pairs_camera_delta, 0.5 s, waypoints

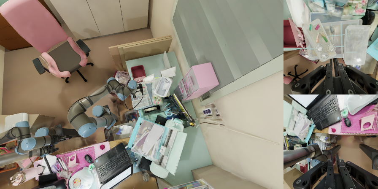R -609 365 1141, 41 17 89, -86 39 32, 12. L -84 -3 1422, -1 27 96, 24 93 -26, 14. Camera 1547, 1 -27 -96

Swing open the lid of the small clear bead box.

R: position x=+0 y=+0 z=+0 rotation rx=+0.0 ry=-0.1 rz=+0.1 grip=-1 | L: position x=-37 y=+81 z=-17 rotation rx=+0.1 ry=+0.1 rz=-0.3 grip=-14
